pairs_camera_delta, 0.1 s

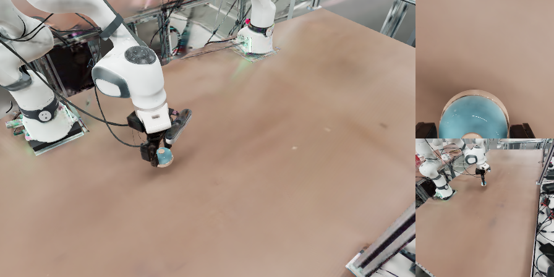R -146 53 932, 3 68 73, -40 68 -61, 59. Camera 796, 0 -68 -73

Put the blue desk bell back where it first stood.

position x=+40 y=-17 z=+22 rotation rx=+0.0 ry=-4.8 rz=-2.3 grip=-40
